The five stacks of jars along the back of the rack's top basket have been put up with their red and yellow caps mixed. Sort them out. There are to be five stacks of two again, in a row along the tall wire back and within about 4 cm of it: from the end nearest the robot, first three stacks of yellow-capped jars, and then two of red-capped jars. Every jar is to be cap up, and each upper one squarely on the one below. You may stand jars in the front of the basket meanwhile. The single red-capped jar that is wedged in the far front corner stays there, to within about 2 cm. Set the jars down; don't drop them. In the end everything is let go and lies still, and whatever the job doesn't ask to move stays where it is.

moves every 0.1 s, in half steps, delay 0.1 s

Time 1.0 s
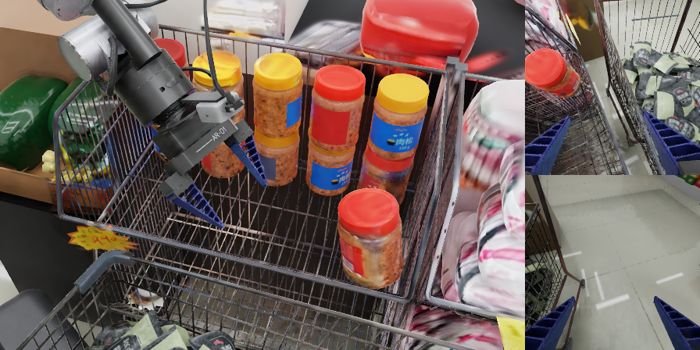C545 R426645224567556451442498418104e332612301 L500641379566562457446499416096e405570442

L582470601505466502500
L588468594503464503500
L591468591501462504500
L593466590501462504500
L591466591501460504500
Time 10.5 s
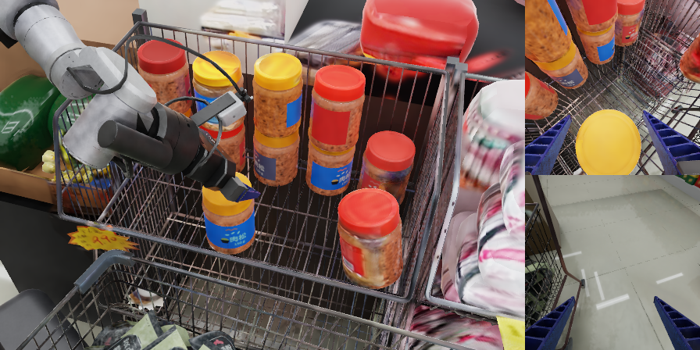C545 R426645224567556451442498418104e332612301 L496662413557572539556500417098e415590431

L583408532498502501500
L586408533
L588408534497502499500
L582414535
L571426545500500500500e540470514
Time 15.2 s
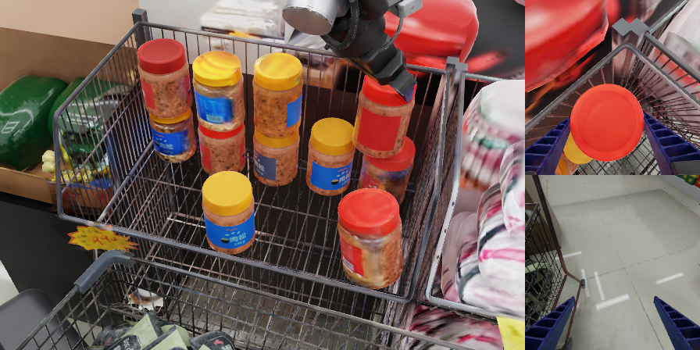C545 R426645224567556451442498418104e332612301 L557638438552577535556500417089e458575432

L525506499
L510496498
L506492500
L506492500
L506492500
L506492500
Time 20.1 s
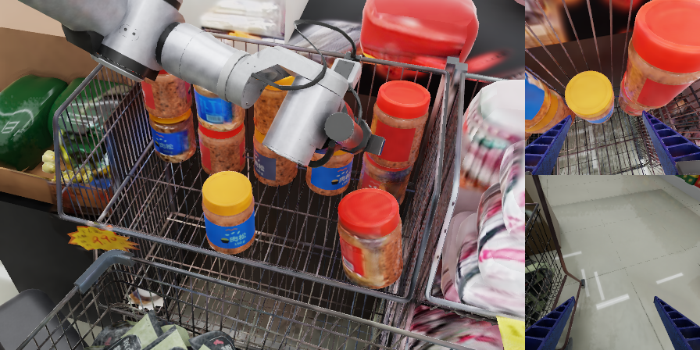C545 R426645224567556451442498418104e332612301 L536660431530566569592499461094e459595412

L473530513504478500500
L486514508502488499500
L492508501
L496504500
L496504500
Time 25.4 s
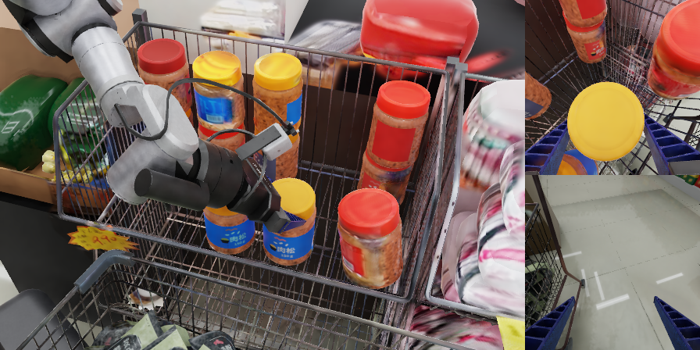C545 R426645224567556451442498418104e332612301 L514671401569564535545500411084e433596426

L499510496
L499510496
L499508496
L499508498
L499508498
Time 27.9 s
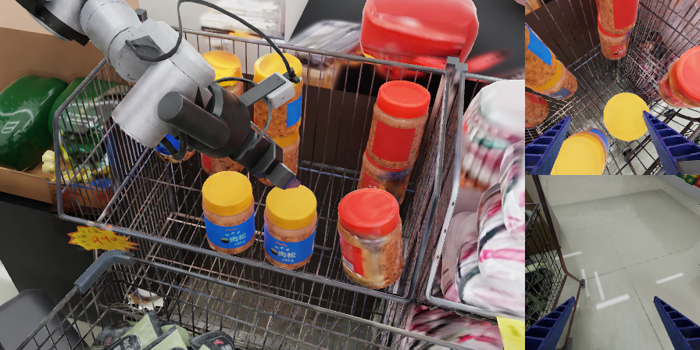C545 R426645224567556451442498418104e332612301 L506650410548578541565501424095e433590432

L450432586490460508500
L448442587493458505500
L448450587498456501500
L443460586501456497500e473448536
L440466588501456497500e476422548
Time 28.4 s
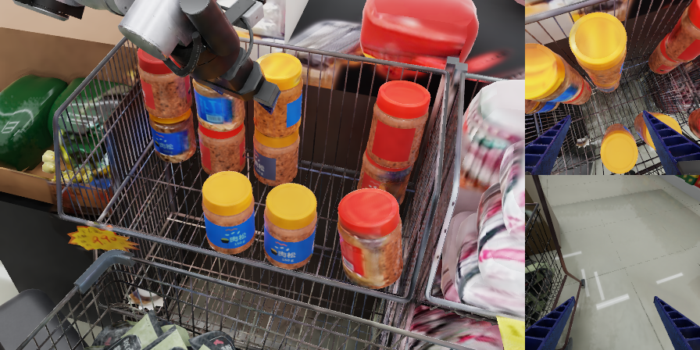C545 R426645224567556451442498418104e332612301 L493637430528582550587500452095e425584437

L429470594506462500500
L422474597508464499500
L411480591504464500500
L407480586502466499500e421434512
L409478574502472499500e424420508
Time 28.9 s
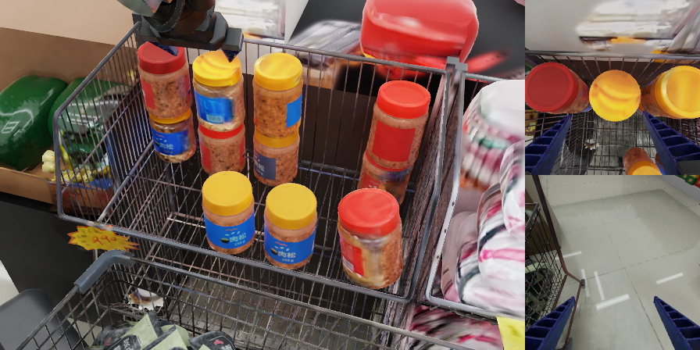C545 R426645224567556451442498418104e332612301 L473631453509580559599500485095e410571442

L411474569503476501500
L427480550500482500500
L442482538500486500500e454444492
L469490519500492500500e481456501
L490494508
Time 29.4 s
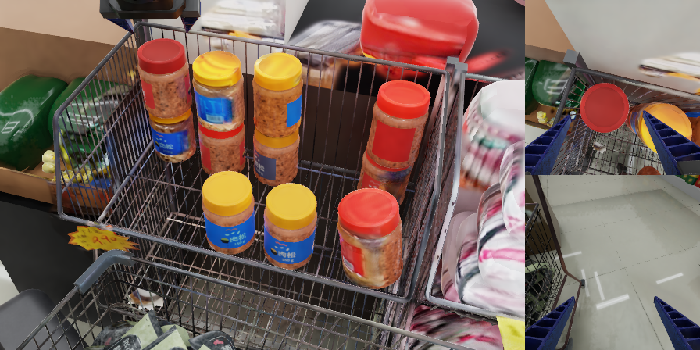C545 R426645224567556451442498418104e332612301 L454627466499580560600499503095e394557442

L500498500
hold
L499516509505498502500
L499534515512496504500
L498552511512494504500
L497560510511494502500e539520511
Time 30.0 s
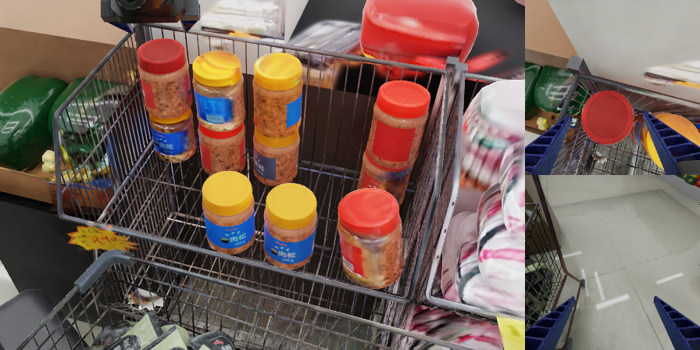C545 R426645224567556451442498418104e332612301 L454630470496576565600500506095e396558442

L497556503510494503500e537512511
L496548501506498504500
L497534499503498503500
L497522499503498501500
L501510497502500499476
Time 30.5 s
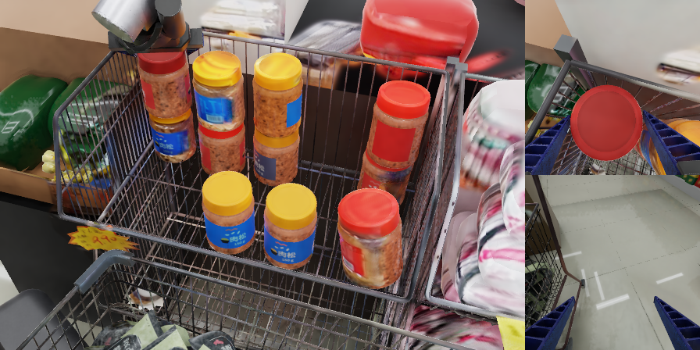C545 R426645224567556451442498418104e332612301 L453642470492571570599501510095e403563444

L499506498502500499476e514486509
L500502500500500500485e514484509
L502502499499502503485
L499502498498500501485
hold
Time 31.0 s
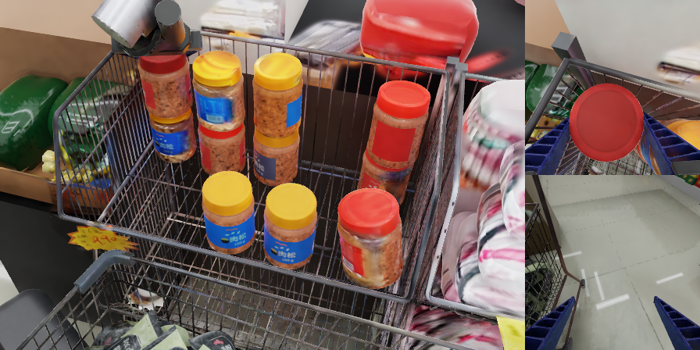C545 R426645224567556451442498418104e332612301 L453643470492571570599500510088e405562445

hold
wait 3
L498490494
L496478491500498500490
L492476479502490499490
L489482466502486499490e527498509
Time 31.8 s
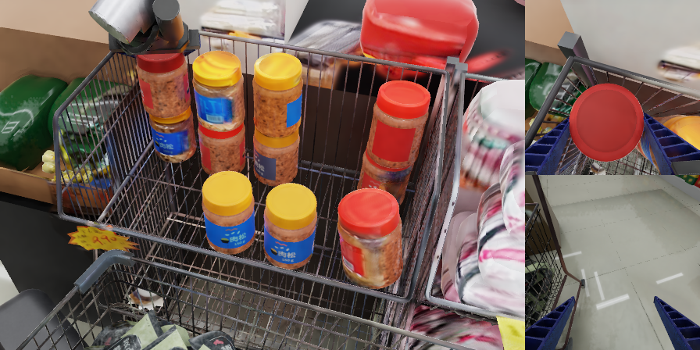C545 R426645224567556451442498418104e332612301 L452641468491571570599501512088e407561445

L498488441501482497490e553510509
L501488426503478501490
L519494411500484500490
L529492416503494503490
L551498416501506502490e657478473
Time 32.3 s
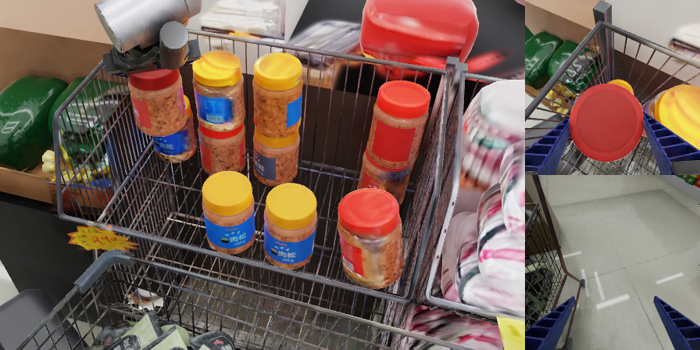C545 R426645224567556451442498418104e332612301 L453639449479572567595500531088e430557447

L571498423503514501490e642490457
L583494442502518499490
L592488456502522499490
L595484474502524499490e572472459
L600482487501524497490e563458463
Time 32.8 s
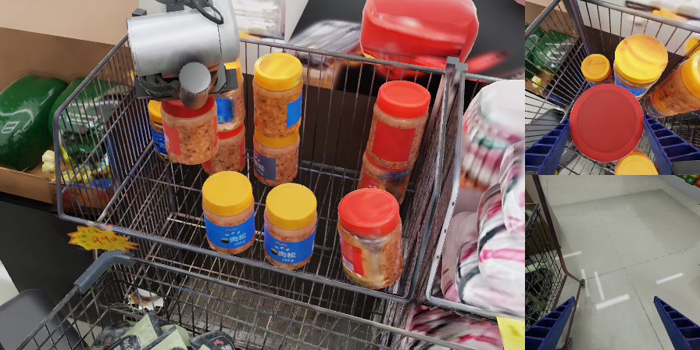C545 R426645224567556451442498418104e332612301 L475637431490572569599501514088e461554437

L604486492504528499490
L611494487504530499490
L612496478501528497490
L612494474501526497490e542490460
L605496489503520497490e537488464
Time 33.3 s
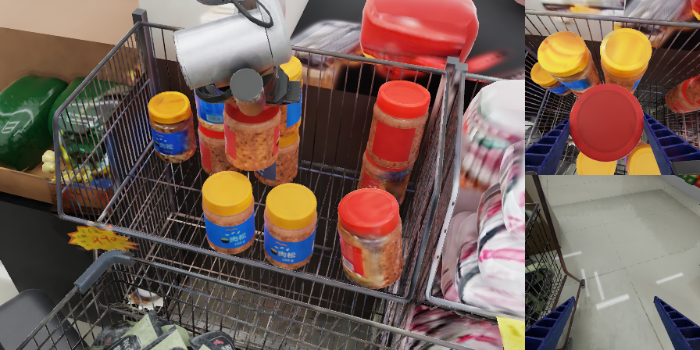C545 R426645224567556451442498418104e332612301 L502637426508572569599501487088e472551430

L599498506503516497490
L580514518502512499490
L564528522502508499490
L554556528502504499490
L553576531501504497490
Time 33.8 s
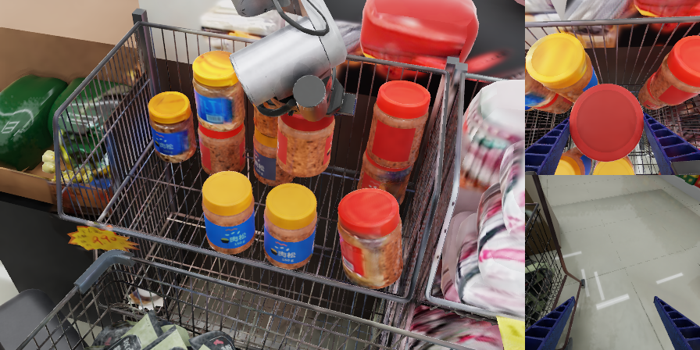C545 R426645224567556451442498418104e332612301 L521642428516572568597501476088e476555424

L543592539
L541598544504502499490
L532582550
L528564556502500499490
L524536557
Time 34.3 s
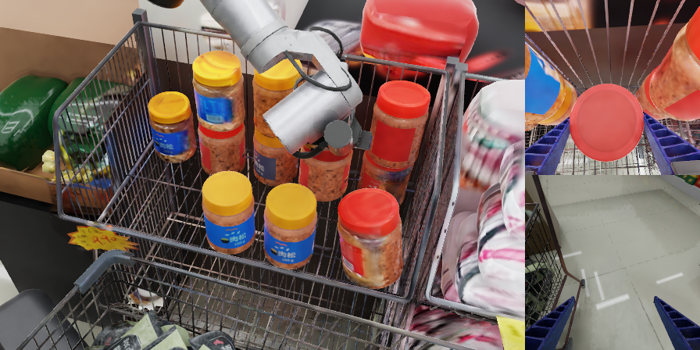C545 R426645224567556451442498418104e332612301 L532666437519572567596500472088e474573418

L515518554504502499490
L510504532
L499498515
L500496506
L502496506
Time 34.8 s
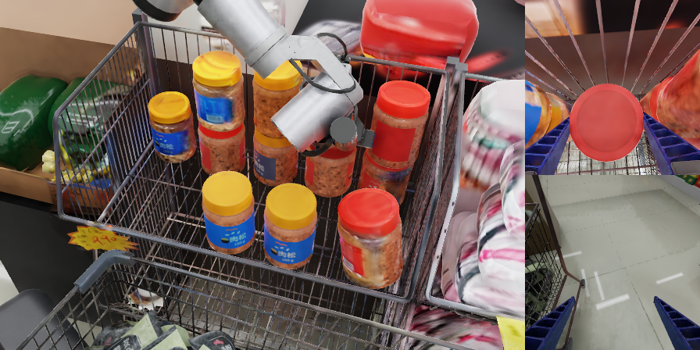C545 R426645224567556451442498418104e332612301 L534671445521571567596500471088e474576416

L502494506
L502494506
L502496506
L502496506
L501498504
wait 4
L500504500
L499508498
L499512496
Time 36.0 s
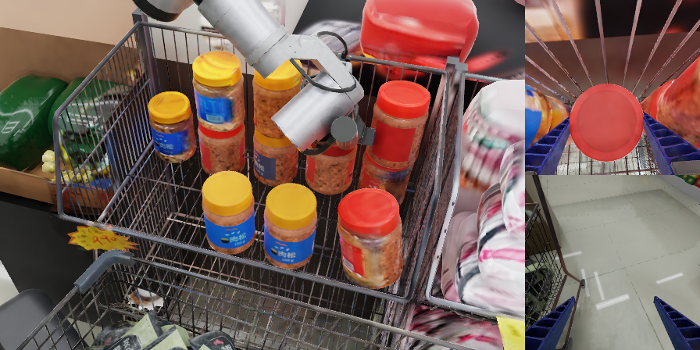C545 R426645224567556451442498418104e332612301 L535670445521571568596500471088e474576416

L499512498
L499510498
L499508498
L499508498
L499510498
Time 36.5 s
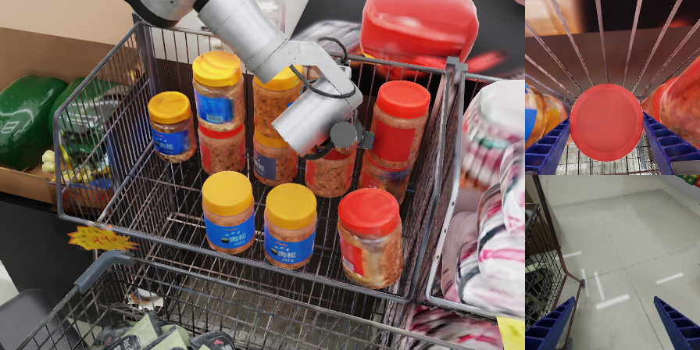C545 R426645224567556451442498418104e332612301 L535672445521570568596500471088e474578415

L500500500
L500500500500500500490
hold
hold
hold
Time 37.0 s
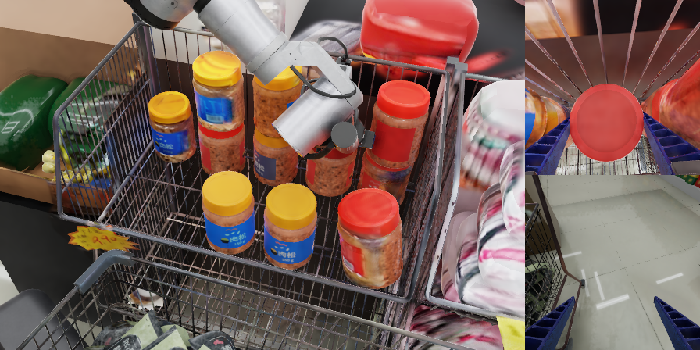C545 R426645224567556451442498418104e332612301 L535672446521570568596500471088e474578414

hold
L499500498500500500514
L499498498500500500507
L495496481
L489492466498502501500
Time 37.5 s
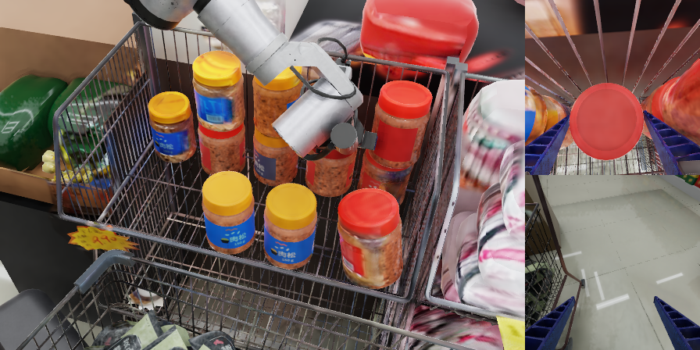C545 R426645224567556451442498418104e332612301 L535672445521570569596500471095e474577415

L477484451
L466474447496502501500
L446464448496502501505
L428452457498500501505
L408442474499500503500
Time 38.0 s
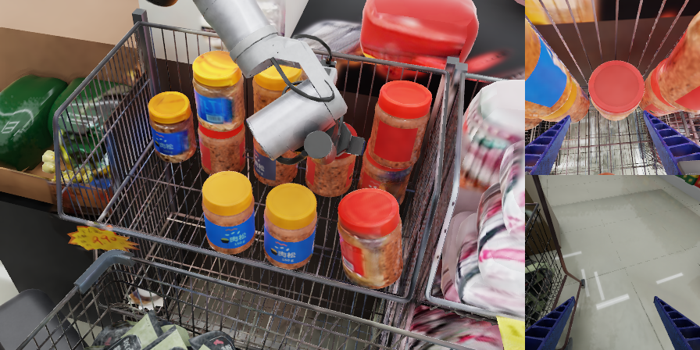C545 R426645224567556451442498418104e332612301 L525665434521571567596499471098e473570421

L401430487500498500500
L396420504
L399416511
L407416526501500504500e495372515
L414418532e496364495
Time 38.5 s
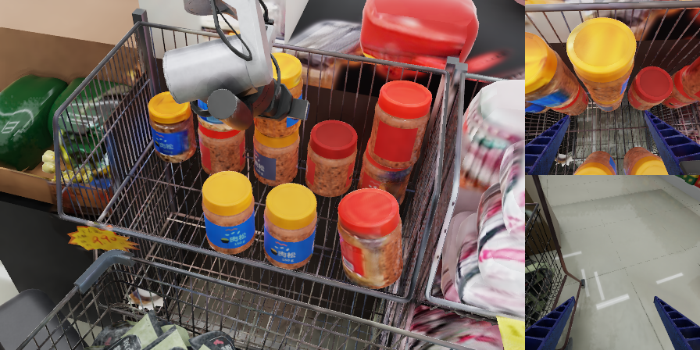C545 R426645224567556451442498418104e332612301 L500645434520571568596498474099e469548432

L429432545
L432438557e396456568
L443446585e360472582
L457458598e362470560
L467476580500500500500
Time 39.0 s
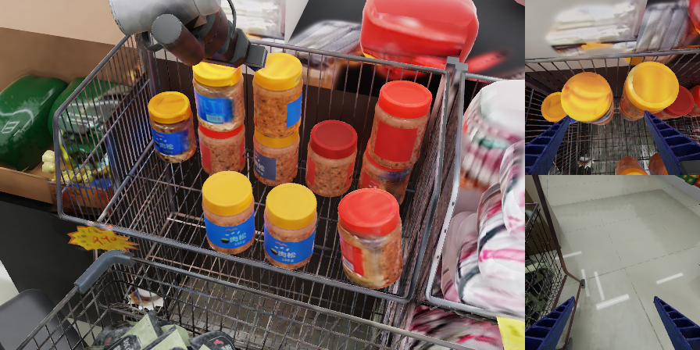C545 R426645224567556451442498418104e332612301 L485631449519571568596500473099e452532442

L470482565500502500500
L483490534
L494496511
hold
hold
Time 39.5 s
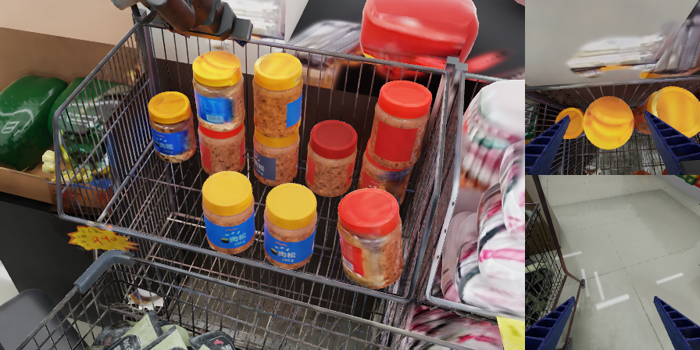C545 R426645224567556451442498418104e332612301 L480628460520571568596500472099e438528446

hold
L500516500
L501534502500502500500
L498548501
L496554501
L497550499
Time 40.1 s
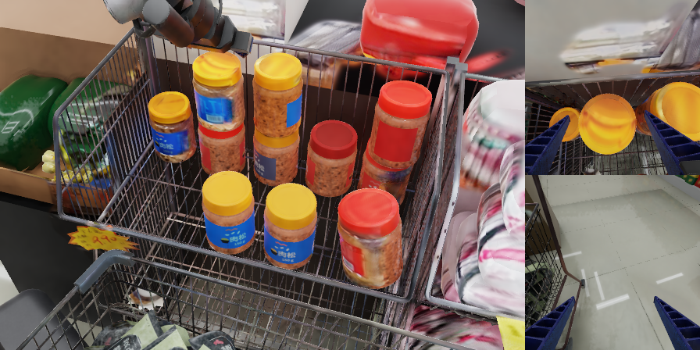C545 R426645224567556451442498418104e332612301 L481636460521571568596500471099e441532446

L499542498e511542502
L499530498e501532504
L497520499
L497510499500500500473
L498504501502500499473
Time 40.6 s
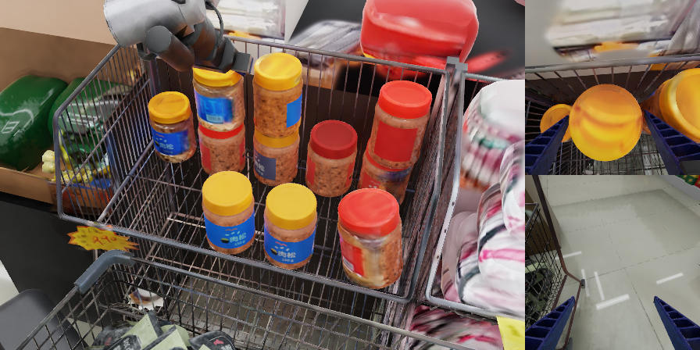C545 R426645224567556451442498418104e332612301 L481643460521571567596500471094e444539446

L500502500500498500484
L499502498500498500484
L499502498500500500484
hold
hold
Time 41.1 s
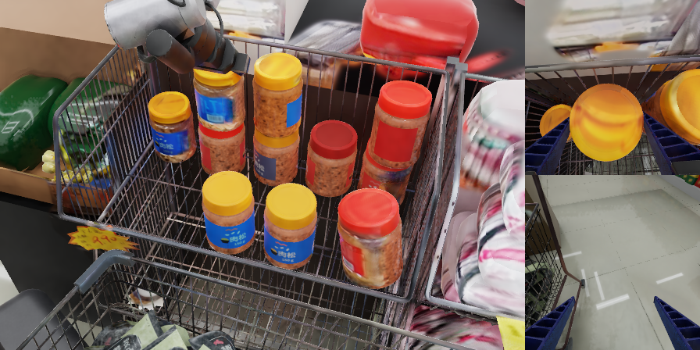C545 R426645224567556451442498418104e332612301 L481643460520570568596500471088e444539446

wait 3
L495490498
L493476498
L477474502500490500490
L462480502500482500490
L449488507500478500490
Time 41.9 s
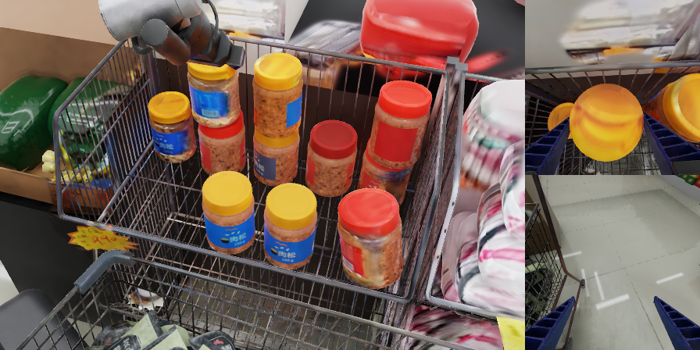C545 R426645224567556451442498418104e332612301 L477640460517571569597500476088e442537447

L442492512500476500490
L437494520500474500490
L437496527500474500490e452506510
L441500530502476499490e454508507
L448504527502478499490
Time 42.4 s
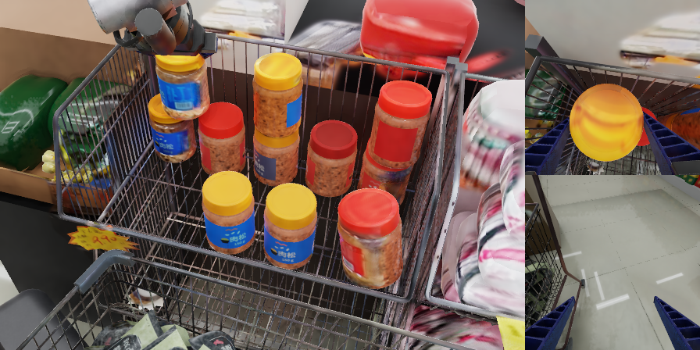C545 R426645224567556451442498418104e332612301 L460639465500571570600499500088e433537448

L456506524501482502490
L463508521501486502490
L480504514502492499490
L491500505
hold
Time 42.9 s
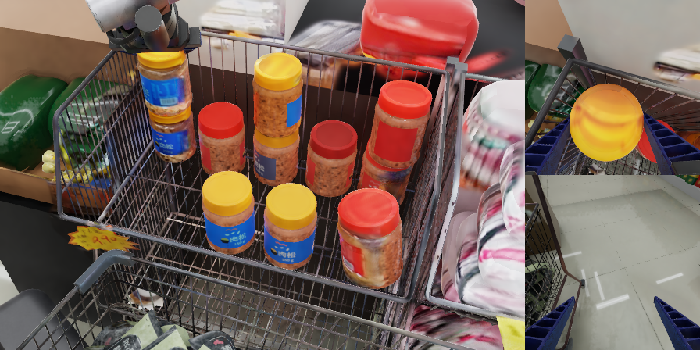C545 R426645224567556451442498418104e332612301 L453640469493571570600499510088e428537449

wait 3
L499504503
L499508503
L501508502499500503490
L501508502
L503508501
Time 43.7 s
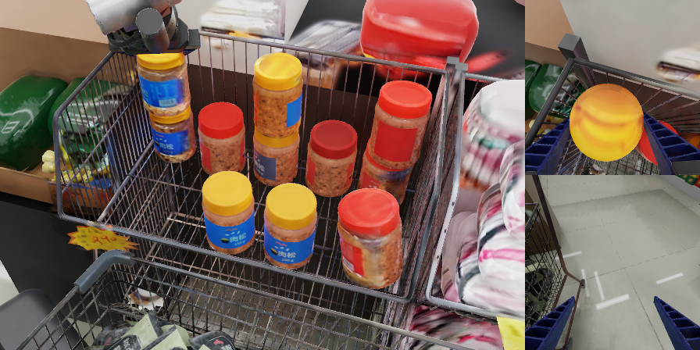C545 R426645224567556451442498418104e332612301 L453641469492571570599501510088e428538449

L502508499
L504508500
L504508500
L504508500
L502508499
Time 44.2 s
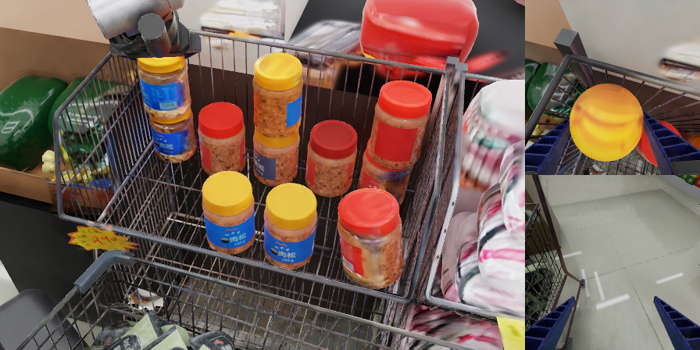C545 R426645224567556451442498418104e332612301 L453643469492571570599501510088e429540449

L502506499
L500500500
hold
hold
hold
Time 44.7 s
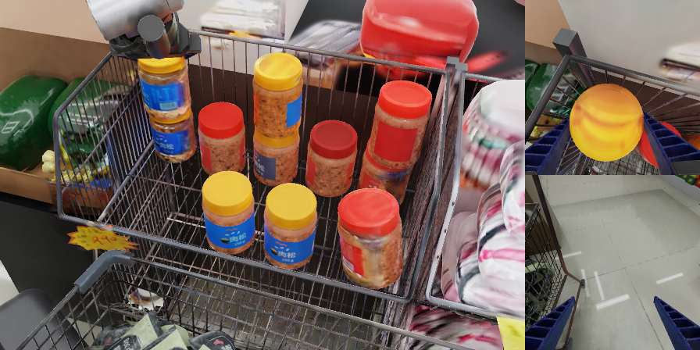C545 R426645224567556451442498418104e332612301 L453644470492570571599501510088e429540449

hold
L502500499502500499515
L502498499501500497515
L504500481499502498511
L503502463502502499500
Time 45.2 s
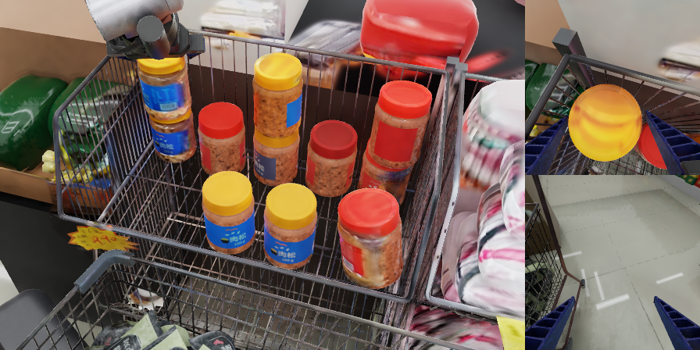C545 R426645224567556451442498418104e332612301 L453643468493570571599500510102e430542449

L511510440502508499500
L519516428502512499500
L531526430503514501495
L543534434503518501495
L552540452504522499500
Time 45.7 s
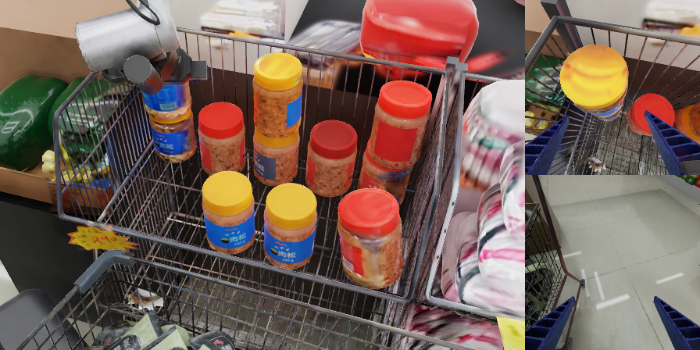C545 R426645224567556451442498418104e332612301 L459648452500568573600501499098e439554447

L555542466504522499500e554550475
L560546483506524500500e550540474
L569550495507528497500
L556544506506526498500
L545538510504522499500
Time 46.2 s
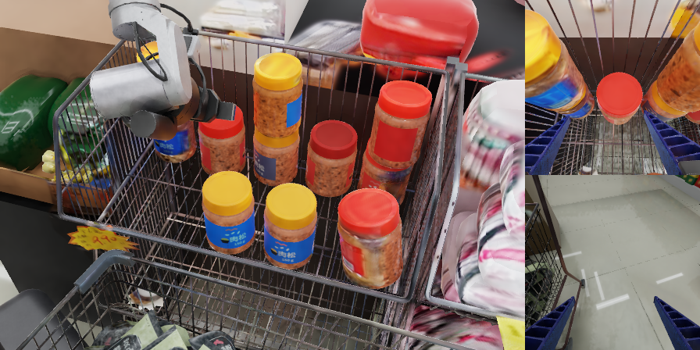C545 R426645224567556451442498418104e332612301 L475660448518565574597500476098e448565442

L523520510504510499500
L505504502
L500500500
hold
hold
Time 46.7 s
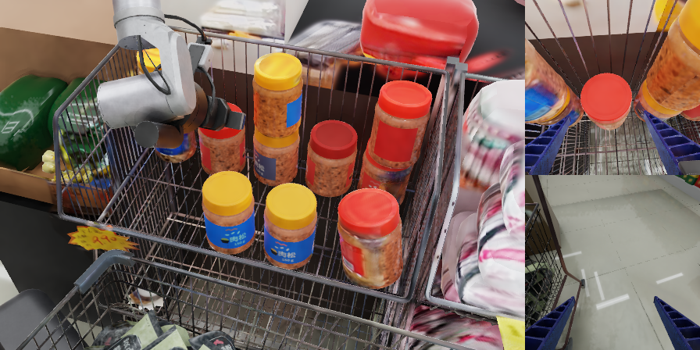C545 R426645224567556451442498418104e332612301 L478663449522564574596500472098e449568440

L500518506
L502534512
L503542525
L508542531
L508530538
L511520539
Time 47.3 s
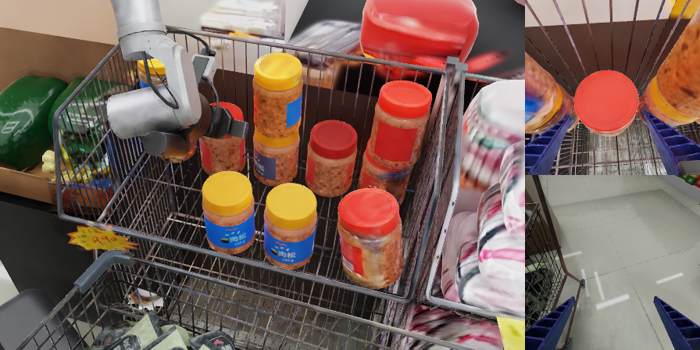C545 R426645224567556451442498418104e332612301 L479672455522564573596500472098e447571439

L508510531
L504504522
L503502514500502500474
L503500507500502500474
L502498506501500502486
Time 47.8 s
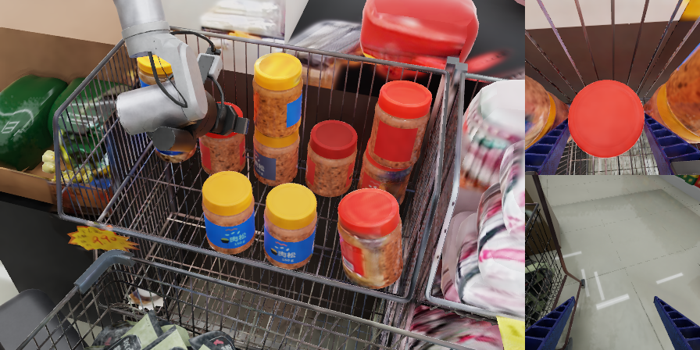C545 R426645224567556451442498418104e332612301 L480674460522564573596500471087e447571440

L501498504500500500485
L503498501500500500485
hold
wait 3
L501484497
L499472492
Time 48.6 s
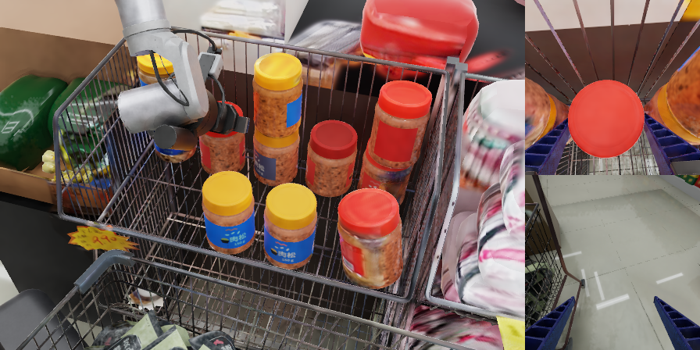C545 R426645224567556451442498418104e332612301 L480673460522565573596500471087e447570440

L494470479501502497490
L490472468
L493456455498504501490
L500440451498506501490
L510420443500506500490
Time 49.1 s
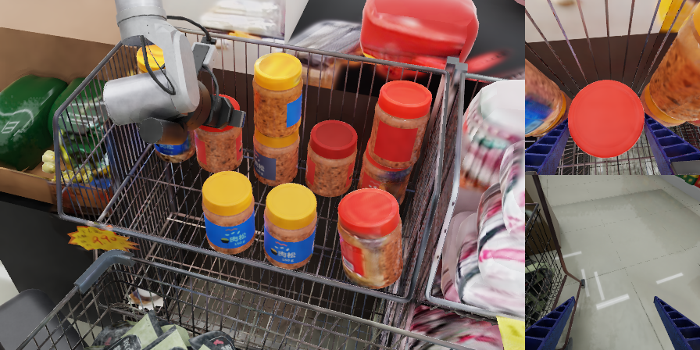C545 R426645224567556451442498418104e332612301 L479663452524564573595500469087e450565441

L512406437500506500490
L528406433497506499490
L533414436
L544434442499506498490
L547454445497508499490
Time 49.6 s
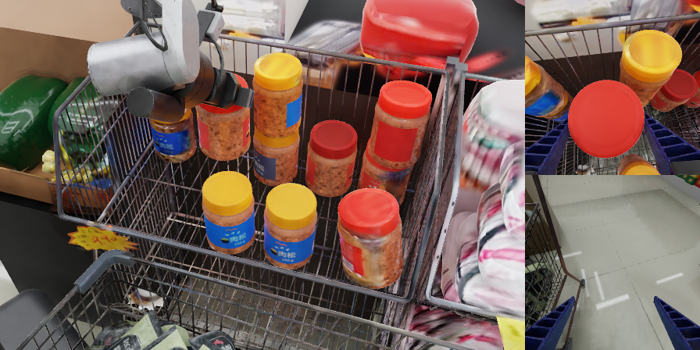C545 R426645224567556451442498418104e332612301 L486639436527564572594500465087e460555438

L557476452497508499490e552482467
L568490454499512498490e554486462
L584500467502510499490
L594506476500506500490
L599504496499496498490e533498470
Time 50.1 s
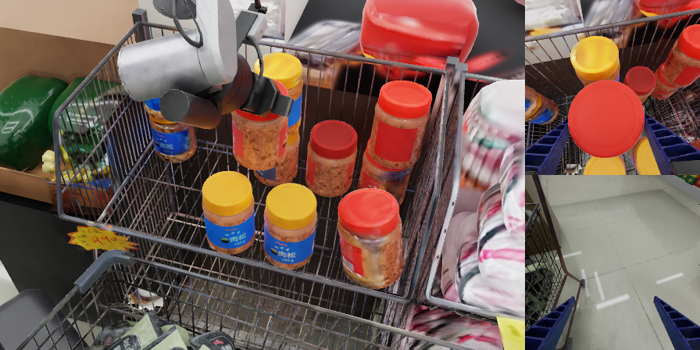C545 R426645224567556451442498418104e332612301 L506636425533565569590500457087e470554431

L599504511499490498490e531496471
L600500536501488497490
L591504552502484499490
L573508566502484499490
L557512570499486498490
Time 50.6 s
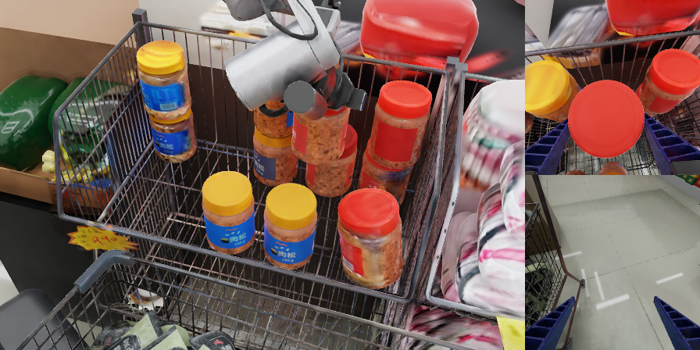C545 R426645224567556451442498418104e332612301 L528637433527565572594500465087e475555426

L533512562500490500490
L520512550502492499490
L506508528
L501502508
L500502500
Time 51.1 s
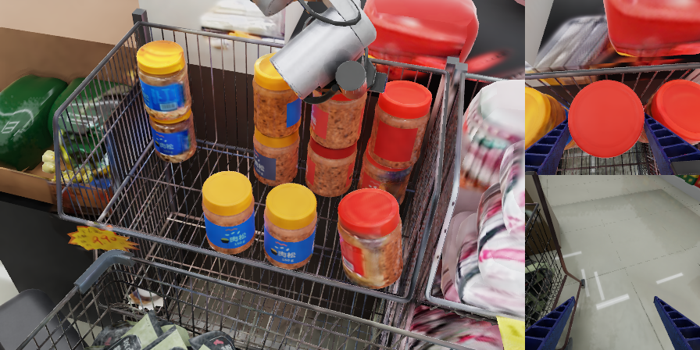C545 R426645224567556451442498418104e332612301 L535639444522564574596500472087e475557425

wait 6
L500504500
L500508500
L500508500
L500508500
L500508500
